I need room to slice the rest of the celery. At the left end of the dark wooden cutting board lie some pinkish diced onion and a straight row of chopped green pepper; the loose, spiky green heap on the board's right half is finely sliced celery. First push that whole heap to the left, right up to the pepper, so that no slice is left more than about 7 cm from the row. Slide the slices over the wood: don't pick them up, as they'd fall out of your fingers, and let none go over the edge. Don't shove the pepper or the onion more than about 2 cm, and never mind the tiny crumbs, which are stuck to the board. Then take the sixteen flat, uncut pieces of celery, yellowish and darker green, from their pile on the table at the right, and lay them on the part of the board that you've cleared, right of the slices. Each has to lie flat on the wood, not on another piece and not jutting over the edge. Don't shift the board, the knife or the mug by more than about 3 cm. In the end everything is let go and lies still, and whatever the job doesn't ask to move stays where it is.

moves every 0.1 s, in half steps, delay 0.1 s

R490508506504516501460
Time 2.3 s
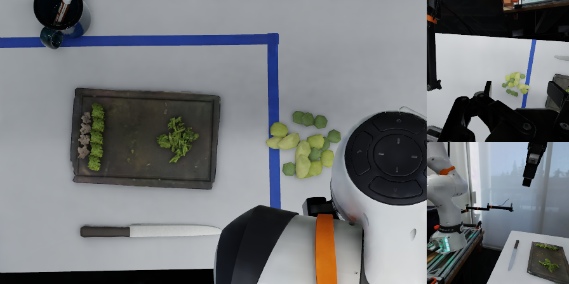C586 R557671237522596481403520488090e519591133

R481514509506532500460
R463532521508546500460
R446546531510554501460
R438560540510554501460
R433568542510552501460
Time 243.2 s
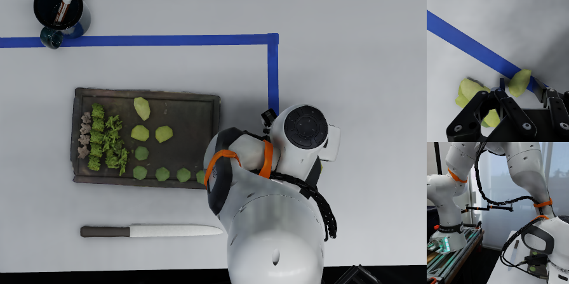C586 R543781269500600500445500584050e519625204

R498500499499500502460
R498502499500500500460
R501506498498500499460
R499502496498500499462
R499504496498500499466
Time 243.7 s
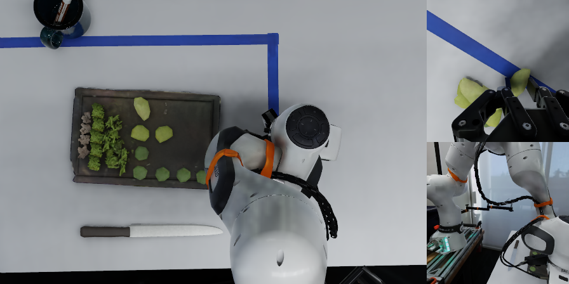C586 R543781269500600500446500584034e519624204

R499504496498500499466
R499504496498500499466
R499504496
R499504496
R499504496
R500500500500500500490
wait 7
R500490500
R500480500
R484462504498486499490
R469446506498472499490
R442438510498464499490
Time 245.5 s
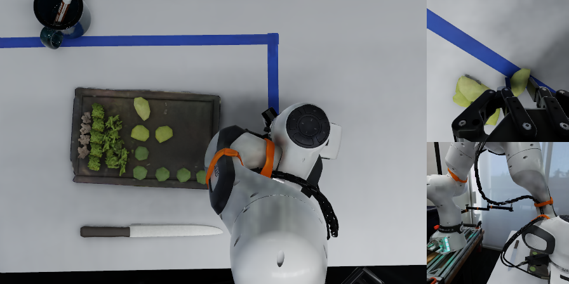C586 R543779271500600501443499582034e519624203

R421438510496462499490
R420446504494468498490
R415460501494468498490
R415470501494470498490
R413478502494470498490
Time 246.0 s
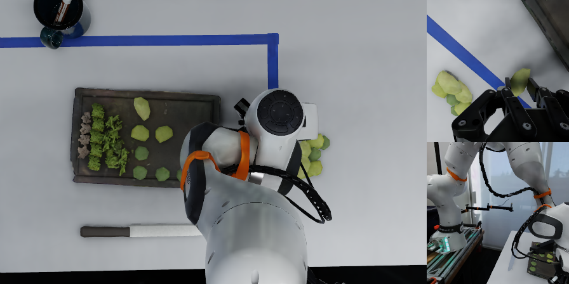C586 R529772276499600502428498569034e514620200

R436482500495476497490
R435486504495476497490
R432490509495474497490
R420492512495472497490
R437494510495476497490
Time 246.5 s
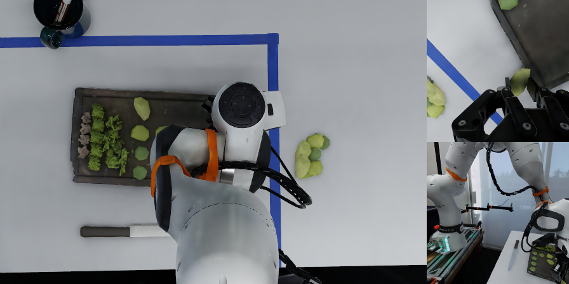C586 R514770278498600502418497557034e510620200

R435500512495476495490
R432506513495474495490
R423510517495472495490
R438510515495476495490
R436512516495474495490
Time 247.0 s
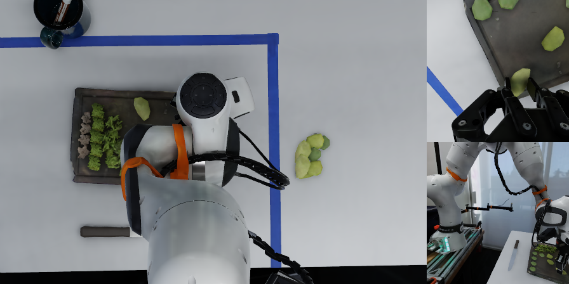C586 R499770282497600502410497544034e505621200

R438514517496470493490
R442514518496470493490
R444516516496468493490
R453516515496468493490
R462516511496470493490
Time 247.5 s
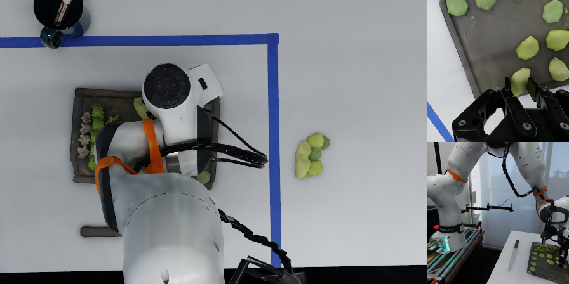C586 R487771285497600501404497528034e501624202

R478512507496478493490
R484514504498476493490
R489514503498472493490
R489516503498470493490
R493514502497478495490
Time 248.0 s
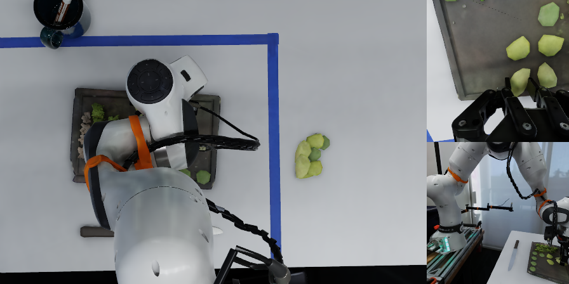C586 R481773287498600501401498513034e500627204

R496516501497486495490
R498516499497492495490
R502518501497494495490
R504518499497496495490
R504516499497496495490
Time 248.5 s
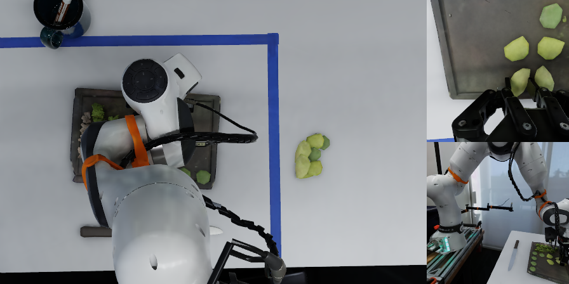C586 R479775287498600501400498507034e499629205

R506512500497496495490
R506508502497496495490
R506506500499498496490
R504504499499498496490
R505504497497498495490
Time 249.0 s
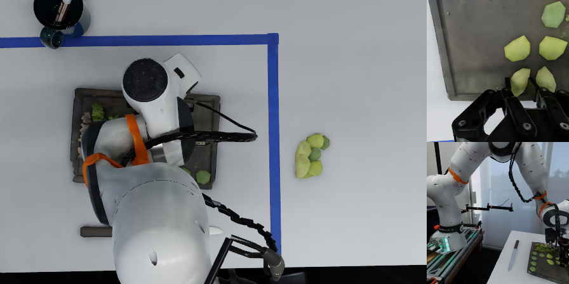C586 R479777287498600500400498506034e499630206

R504504499
R504502499
R502502499
hold
hold
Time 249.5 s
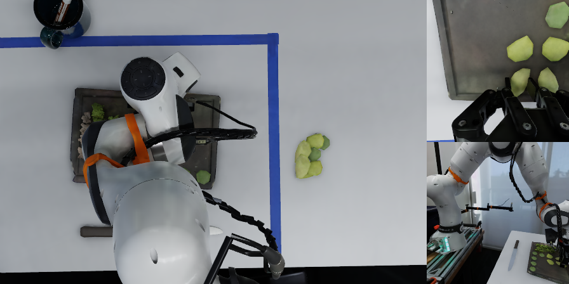C586 R480777287500600499400500505034e499630206

hold
hold
hold
R500498500502500501514
R500498500502500501505
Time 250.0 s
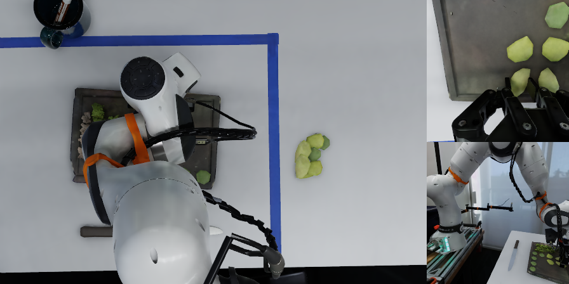C586 R480777287500600499400500505034e499630206

R500498500502500501505
hold
R500496500
hold
R500486500
R500478500
R514460495500506500500
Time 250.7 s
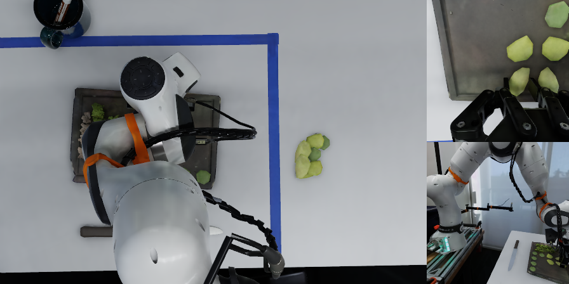C586 R480777287500600500400500505038e499630206

R529446491500514500500
R561450481498518499521
R587458469496522499521
R582470464496518499518
R585480460496518501509
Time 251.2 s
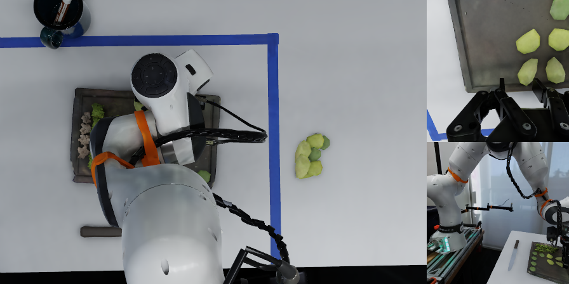C586 R487771288500600501401500513055e502626204

R583484460498516501500
R587488461499518502500
R564488469499512502500
R566488470499512502500
R570486469501512504500
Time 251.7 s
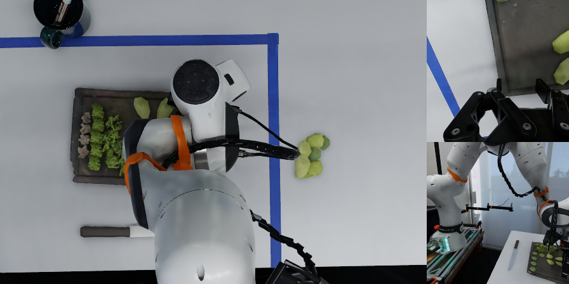C586 R503771284502600499403502523059e507623202

R583486468501514504500
R565486472501510504500
R569486473501510502500
R572486471501510502500
R582486470501512502500
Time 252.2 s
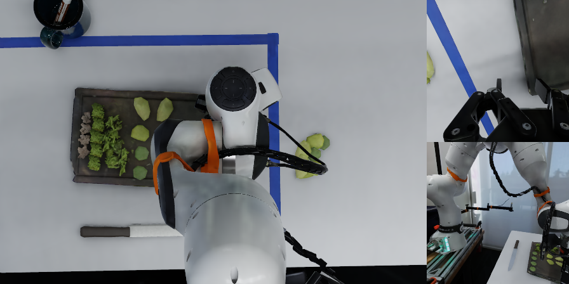C586 R516771281501600499405501532059e513621202

R563486473501508502500
R567486474501510502500
R571486473501510504500
R582488472501512504500
R564488475501508502500
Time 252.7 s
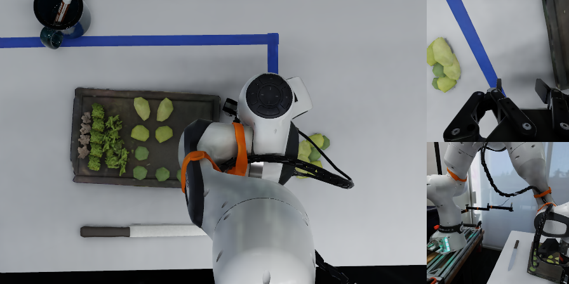C586 R530771278501600499408502539059e518620201

R569488475501508502500
R569488475503510503500
R580488471503512503500
R562488475503508503500
R562486475501510502500
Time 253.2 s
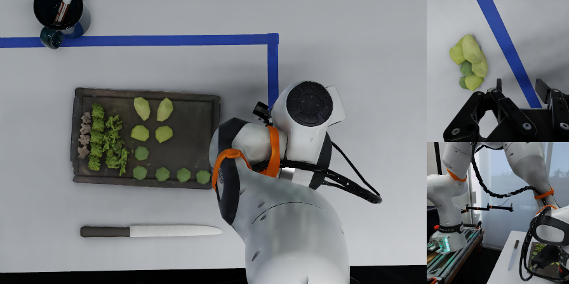C586 R545771275501600499411502546059e523620200

R556486477501510502500
R553486479501512502500
R544488481501508502500
R538488483501508502500
R531488485501508504500
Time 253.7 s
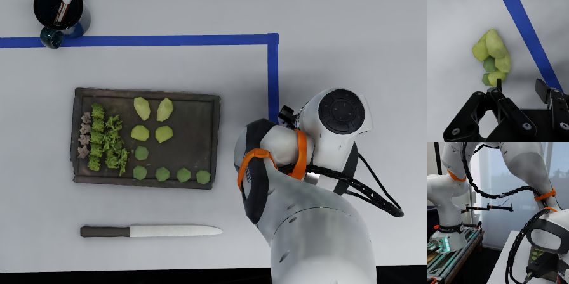C586 R556771273502600499415502553059e527620199

R528488489501508504500
R525488490501508504500
R523488490501506502500
R516488494
R514488493501508502500
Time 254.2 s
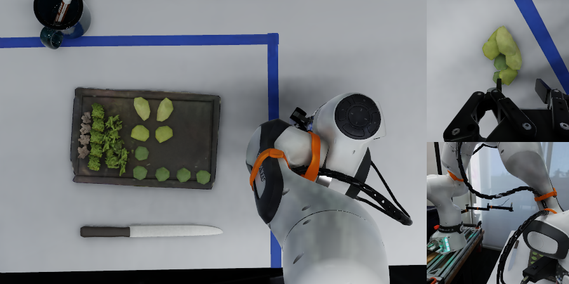C586 R561771271501600499418501557059e529620199

R514488493501512502500
R518490494501514502500
R514490495501512502500
R507490496501508502500
R502490499501506502500
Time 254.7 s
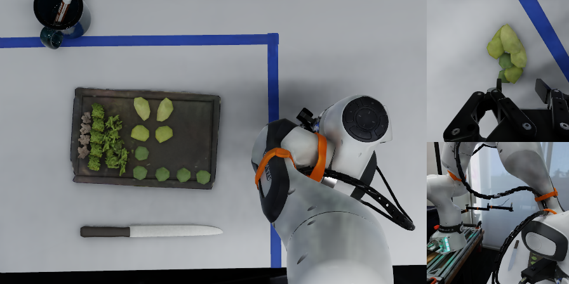C586 R563770270501600499421501561059e530620199

R501490498
R501490498
R501490498
R501490498
R501492498
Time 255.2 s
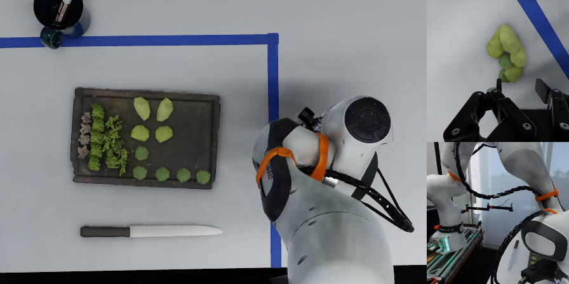C586 R564770271501600500422500563059e530620199

R499494496
R498498493
R498500493
R498500493
R497500495
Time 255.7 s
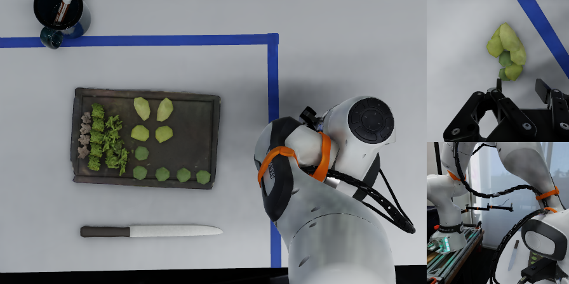C586 R564769271500600500423500563059e530620198

R497500497
hold
hold
hold
hold
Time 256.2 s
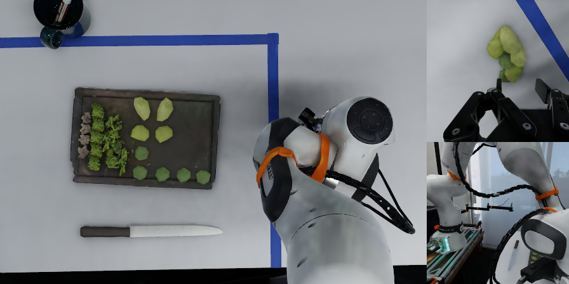C586 R563769270500600500422500563059e529619198

hold
R501516498500496500500
R499532498500494500500
R501532498
R501540502500494500500
R500546506502494501500
R502548509502494501500
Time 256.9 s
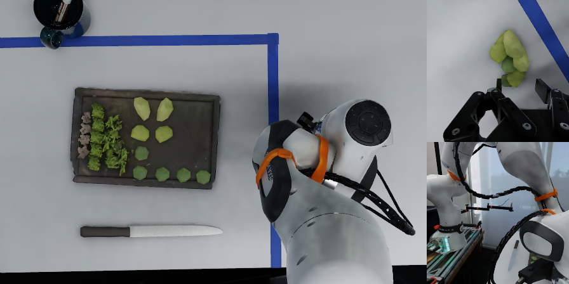C586 R563772268500600498420501560059e530620199

R503544513504496499500
R504542518
R503540519
R503538521
R505538522
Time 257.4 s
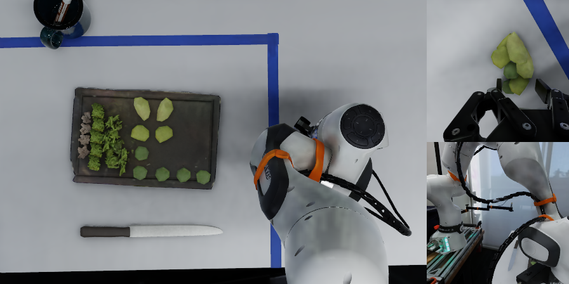C586 R563776266500600497419502559059e530623201

R504536524
R506532524
R506528524
R506526524
R506524524
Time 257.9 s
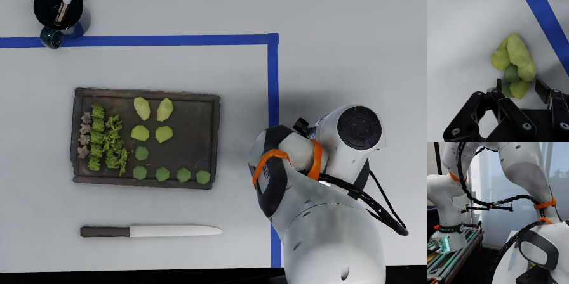C586 R563778266501600497419502559059e530624202

R506522524
R505520520
R505516514
R502508509
R499502504
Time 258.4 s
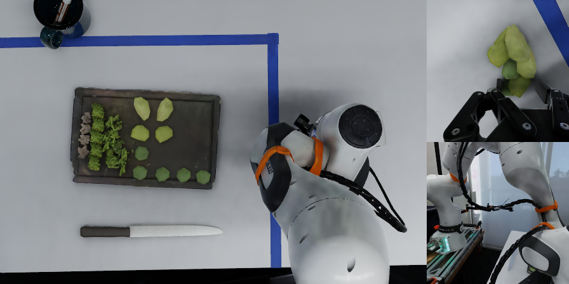C586 R563781269500600500419500559059e532627203

R498496501
R498494499
R499494498
R499496496
R499496496
R499496496
R499496496
R499496496
R499496496
R499496496
R497496495
R499496496
R499496496
R497496495
R497496495
R499498496
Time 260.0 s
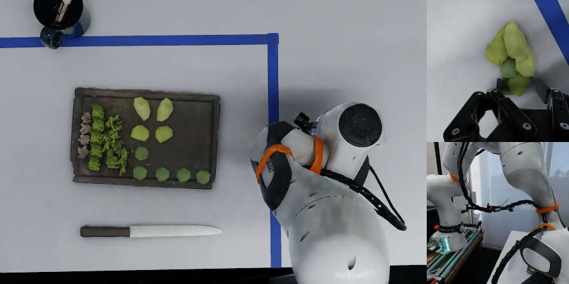C586 R563781270500600500419500559059e532627204

hold
hold
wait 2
R500506500
R500510500500500500460
R500514500500500500460
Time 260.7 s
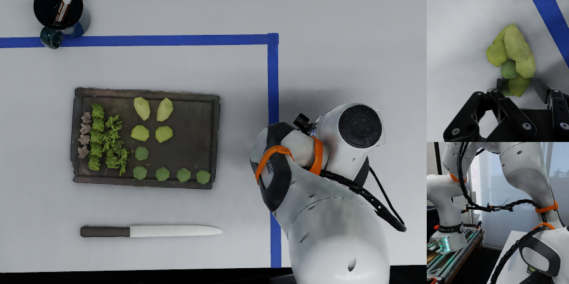C586 R563781269500600500419500559058e532627203

R502516501500500500460
R501516502500500500460
R502512501500500500463
R502512501500500500465
R501512502500500500465
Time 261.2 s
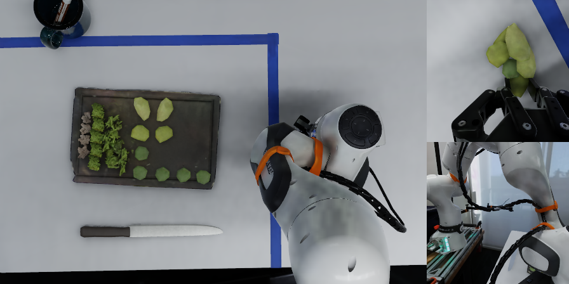C586 R563781269500600500419500559035e532626203

R501514502500500500465
R501516502
R501518502
R500500500
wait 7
R500490500
R500480500
R500462500
R501448498
R501442496
R502442494
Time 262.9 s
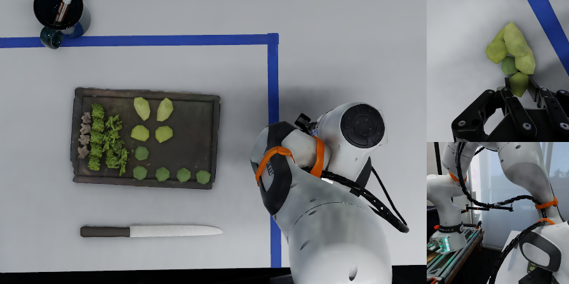C586 R563776270500600501419499559035e531624201

R486456492498488499490
R471472492498478499490
R444486492498468499490
R423496494498466499490
R431498496498472499490
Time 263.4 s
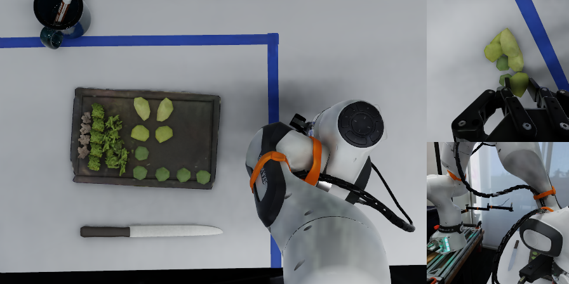C586 R558770269499600500414499551035e529619198

R426498499501474498490
R423498503501474498490
R418498503502474499490
R412498506502472499490
R410496505504472499490
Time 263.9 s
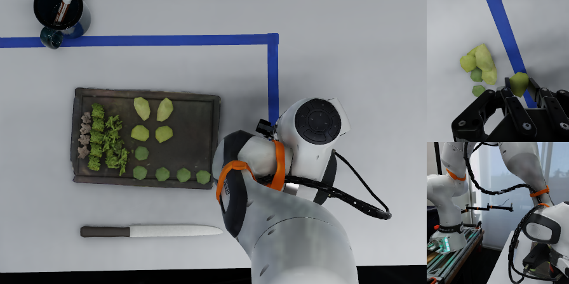C586 R542770268499600498407500536035e523617197

R412496506504472499490
R412498506504472499490
R412500506502472499490
R412500506502474499490
R411502508504474499490
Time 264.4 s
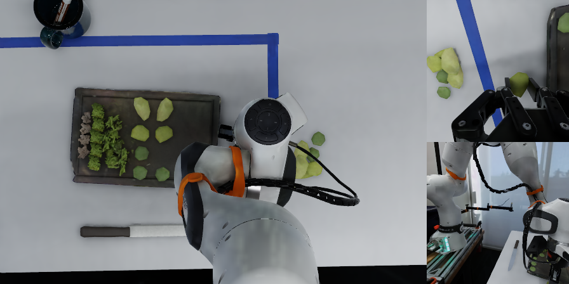C586 R524770268499600498402499520035e517616197

R409504507504474499490
R411504508504474499490
R411508508504472499490
R415510511504472499490
R429512510504476499490
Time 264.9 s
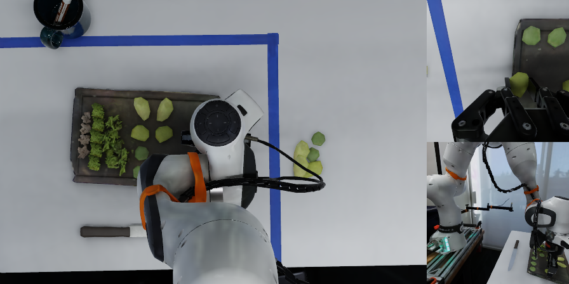C586 R506770268499600498400499503035e511616197

R441516513504474499490
R453518515504474499490
R461522517504474499490
R473522518504482499490
R478524519502480501490
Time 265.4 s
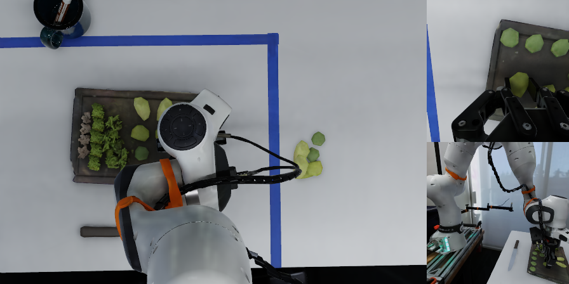C586 R495771267500600498401500487035e507616196

R480526522502478501490
R481528524504476501490
R483530525504482501490
R485532525504488501490
R489532526504494501490
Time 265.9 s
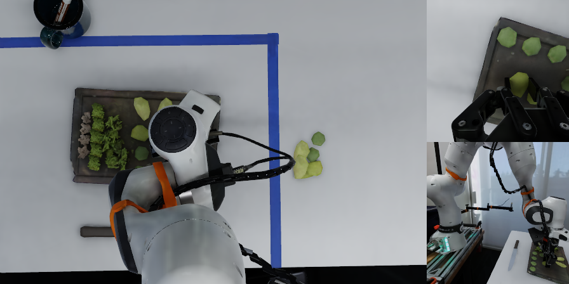C586 R492772266500600498403500476035e506617197

R491530527
R493528527
R493524527
R493522527
R493518527
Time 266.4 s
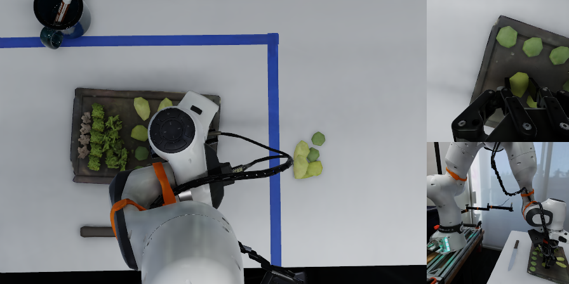C586 R492775266500600498403500475035e506619199

R493518525
R493516525
R493516525
R494516521
R496512515
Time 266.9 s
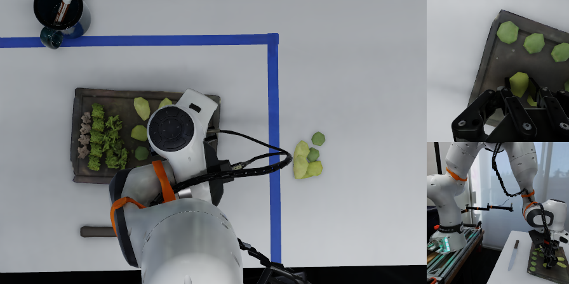C586 R491776268500600499403500474035e506620200

R500508508
R501502504
hold
hold
R501498496
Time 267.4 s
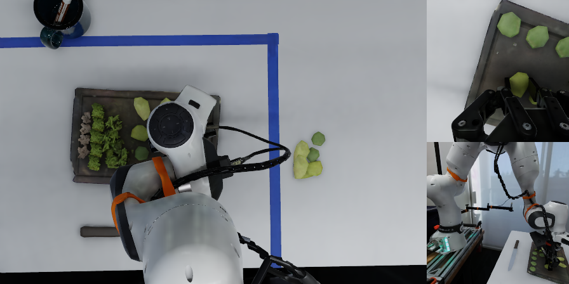C586 R491777270500600500404500473035e506622201

R501498496
R499498496
R499498496
R501498496
R501498496
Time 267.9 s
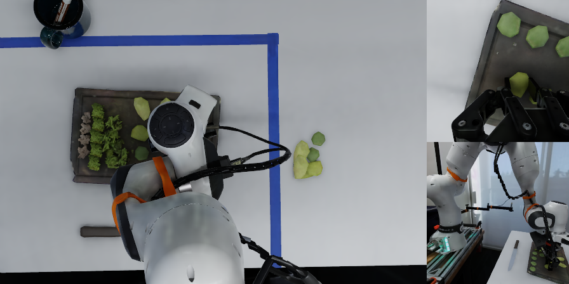C586 R491777270500600500403500474035e506622201

R501498496
R501498496
R501498496
R501498496
R501498496
R501498496
R501498498
R501498498
R501496498500500500514
R501496498500500500506
R501496498500500500506
R501496498
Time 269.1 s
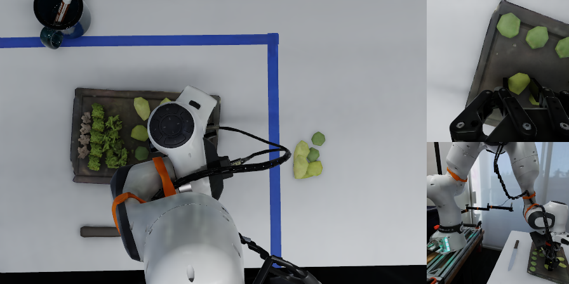C586 R491777269500600500403500474040e506622201

R500494500
R500494500
R500484500
R500478500
R516464500498506499500
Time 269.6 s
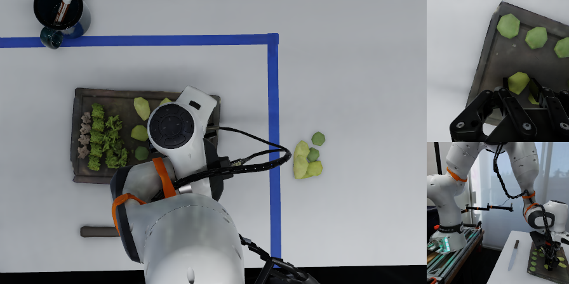C586 R491776270500600500403500474040e506621200

R532452498498514499500
R561456497498518499505
R582464495498520499505
R576478493496516501500
R581490492496516501500
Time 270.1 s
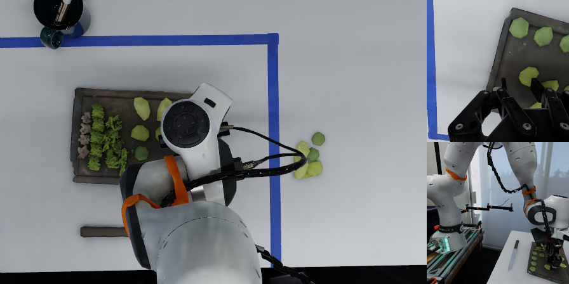C586 R499770271500600501402501481046e510616197

R582496495496514501500
R588500496496514501500
R565500496498510501500
R569500497497510503500
R573500498497510503500
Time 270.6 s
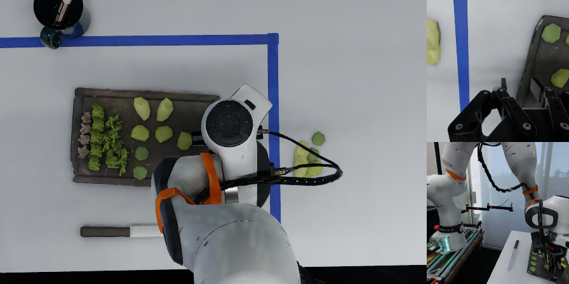C586 R515769270501600501400501491046e516615196

R585498499497510503500
R566498501498508501500
R570498502498508501500
R571500504498508501500
R583500505497510503500
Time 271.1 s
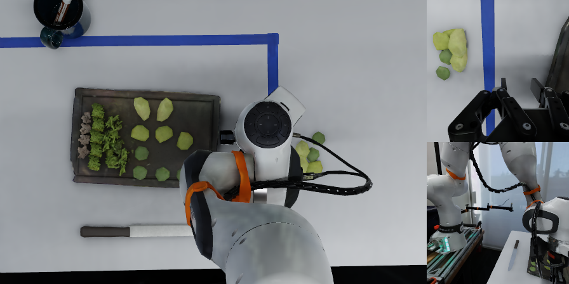C586 R528769270501600501400501499046e521615196

R564500507497508503500
R572500510497508503500
R576502512497510503500
R586504512497510503500
R567506513498508501500
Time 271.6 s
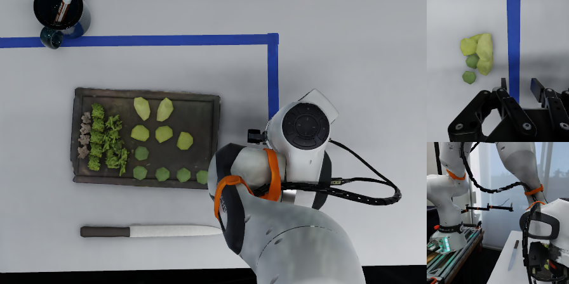C586 R542768269501600500400501506046e526615195

R567508513498508501500
R560512516497508503500
R560514516499510504500
R551516518499508504500
R545518516497508503500
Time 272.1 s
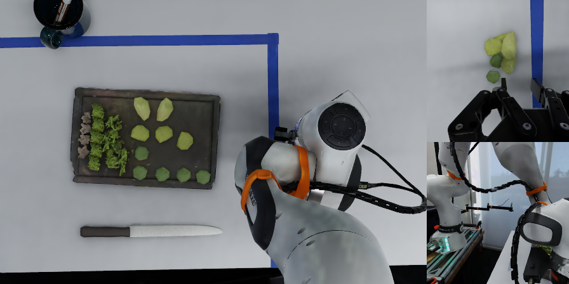C586 R555766269501600501401501513046e531615194

R537518516497506503500
R533518517497506503500
R529518516497506503500
R527518515497506503500
R521518516
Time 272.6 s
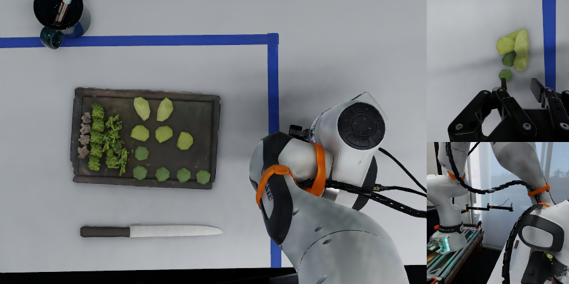C586 R561766269501600501402501519046e533616194

R521518516499506504500
R521518516499510504500
R523518516497512503500
R519518515498510501500
R512518516498508501500
